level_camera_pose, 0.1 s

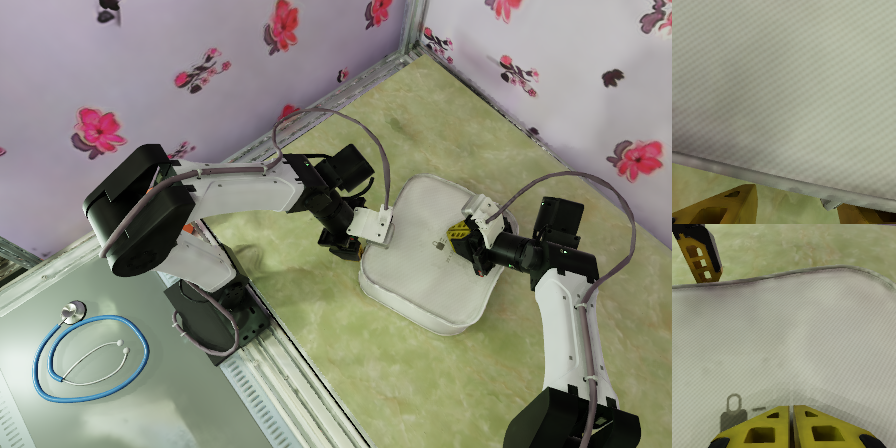R 215 737 312, -67 55 51, 61 1 79, 0. L 48 775 309, 48 86 -16, -34 1 -94, 36. Camera 837, 0 91 41, 100 0 0
R554684328433555551561501579000 L512694327548586484466501406036

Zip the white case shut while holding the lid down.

R555691324434557549562503579000 L518690331556581484466505406036
